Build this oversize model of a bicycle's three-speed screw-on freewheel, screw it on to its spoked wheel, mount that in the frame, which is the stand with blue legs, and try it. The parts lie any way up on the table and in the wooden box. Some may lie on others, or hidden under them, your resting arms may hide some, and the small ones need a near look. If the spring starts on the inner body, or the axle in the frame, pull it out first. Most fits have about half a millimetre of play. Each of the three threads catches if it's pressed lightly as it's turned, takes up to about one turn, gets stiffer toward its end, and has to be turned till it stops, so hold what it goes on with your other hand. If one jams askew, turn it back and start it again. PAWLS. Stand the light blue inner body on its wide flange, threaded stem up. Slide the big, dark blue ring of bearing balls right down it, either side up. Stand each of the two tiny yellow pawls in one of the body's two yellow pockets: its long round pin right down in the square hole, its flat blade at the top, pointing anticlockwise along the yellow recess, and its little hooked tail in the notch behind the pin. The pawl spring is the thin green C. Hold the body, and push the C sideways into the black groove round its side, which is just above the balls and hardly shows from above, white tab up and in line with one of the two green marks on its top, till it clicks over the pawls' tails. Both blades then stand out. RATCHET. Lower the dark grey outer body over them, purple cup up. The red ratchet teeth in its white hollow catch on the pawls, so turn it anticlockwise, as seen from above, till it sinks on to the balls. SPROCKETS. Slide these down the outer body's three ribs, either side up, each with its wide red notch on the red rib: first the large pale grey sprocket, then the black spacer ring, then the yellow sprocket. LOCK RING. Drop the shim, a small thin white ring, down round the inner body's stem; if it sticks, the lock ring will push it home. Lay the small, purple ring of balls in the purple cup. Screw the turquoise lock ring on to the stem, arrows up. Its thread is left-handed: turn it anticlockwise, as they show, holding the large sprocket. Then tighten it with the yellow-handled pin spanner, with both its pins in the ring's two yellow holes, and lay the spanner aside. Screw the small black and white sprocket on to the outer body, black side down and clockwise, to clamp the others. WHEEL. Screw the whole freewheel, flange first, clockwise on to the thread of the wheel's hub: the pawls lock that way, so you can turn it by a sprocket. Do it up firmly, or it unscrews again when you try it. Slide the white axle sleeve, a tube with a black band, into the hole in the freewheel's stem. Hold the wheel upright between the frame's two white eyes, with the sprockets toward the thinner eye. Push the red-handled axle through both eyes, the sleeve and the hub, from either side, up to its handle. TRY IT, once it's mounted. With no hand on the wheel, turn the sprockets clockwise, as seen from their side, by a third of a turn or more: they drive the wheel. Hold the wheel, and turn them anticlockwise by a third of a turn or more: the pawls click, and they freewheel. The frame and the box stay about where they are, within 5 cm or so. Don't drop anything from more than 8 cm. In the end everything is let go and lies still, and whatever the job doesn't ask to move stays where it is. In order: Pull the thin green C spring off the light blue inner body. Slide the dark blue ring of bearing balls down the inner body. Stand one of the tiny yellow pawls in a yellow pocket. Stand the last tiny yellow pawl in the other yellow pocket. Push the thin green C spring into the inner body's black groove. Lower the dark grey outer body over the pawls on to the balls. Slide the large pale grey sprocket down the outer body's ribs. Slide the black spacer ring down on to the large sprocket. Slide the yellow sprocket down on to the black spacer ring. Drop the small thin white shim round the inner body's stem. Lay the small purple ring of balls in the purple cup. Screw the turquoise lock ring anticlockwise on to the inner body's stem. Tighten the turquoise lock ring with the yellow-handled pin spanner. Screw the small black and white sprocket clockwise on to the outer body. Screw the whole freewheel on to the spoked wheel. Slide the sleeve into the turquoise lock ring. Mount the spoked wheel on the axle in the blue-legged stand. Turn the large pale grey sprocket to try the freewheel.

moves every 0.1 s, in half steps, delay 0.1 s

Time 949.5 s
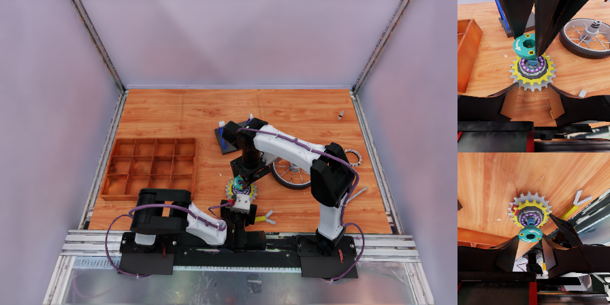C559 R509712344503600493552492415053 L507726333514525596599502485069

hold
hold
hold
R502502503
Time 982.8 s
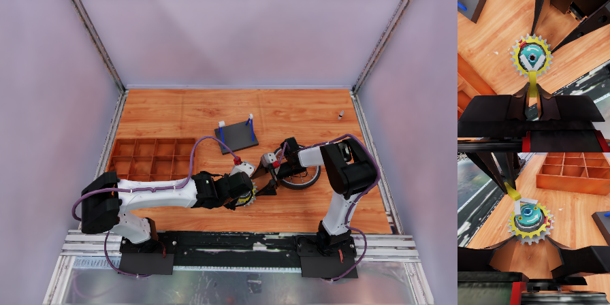C559 R519726345406522474474504596066 L502714332533581548581501442016

hold
L500504500
L500506500
L500508500500500503490
L500510500
L498512501
L498512501
L497512500
L496514498499500506490
L496514498498500507490
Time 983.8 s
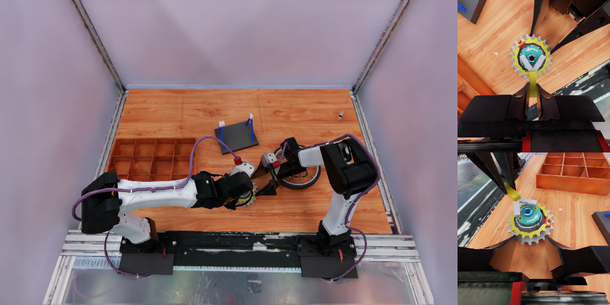C559 R519726345406522474474504596066 L503714332534581548581501442016

L498514497498500507490
L499510498
L500504500
hold
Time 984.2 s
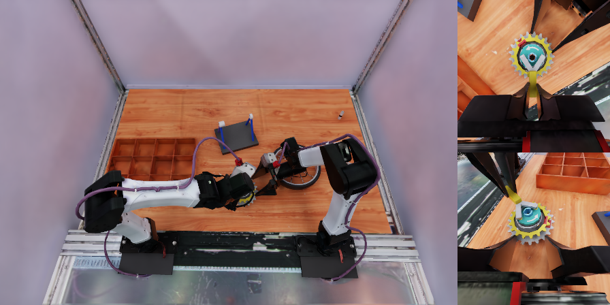C559 R519726345406522474474504596066 L502716332532582547581502442016

L498500501
L500502500
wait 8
L502502499
L502506499500500503490
L502506499
L502504499
